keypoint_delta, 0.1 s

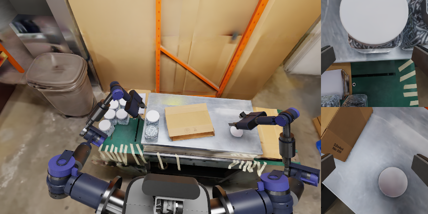R 507 1014 541, -30 84 44, 83 1 56, 90. L -96 1065 620, 48 87 -7, -13 0 -99, 90. Camera 1360, 2 85 53, 100 -2 0

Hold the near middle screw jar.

R491494502502500502504501499 L486509499520488499519487499
